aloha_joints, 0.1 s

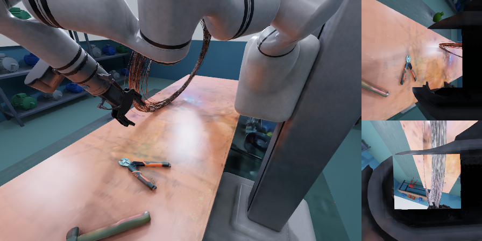R joints -51 -12 -66 -52 -147 107 68, 317 -235 593, 33 80 -50, -92 16 -36, 8. L joints -39 -61 86 35 83 115 -165, 324 330 260, 0 -62 -78, 1 -78 62, 62. Camera 29 631 472, 37 -77 -52, -90 -43 0
[-0.684, -1.066, 1.504, 0.610, 1.449, 1.999, -2.885, 1.00, -0.897, -0.218, -1.150, -0.914, -2.566, 1.864, 1.182, 0.13]

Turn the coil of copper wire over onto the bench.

[-0.684, -1.066, 1.504, 0.610, 1.449, 1.999, -2.885, 1.00, -0.931, -0.180, -1.149, -0.935, -2.577, 1.903, 1.081, 0.00]
